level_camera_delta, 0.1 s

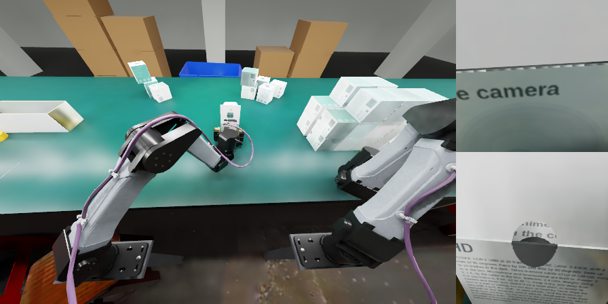R 611 411 247, 99 14 6, 7 -3 -100, 92. L 15 424 504, 6 11 99, 100 3 -6, 92. Camera 466, 2 76 65, 100 -2 0

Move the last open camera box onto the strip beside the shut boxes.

R474486494503503499501 L499487481502500499501
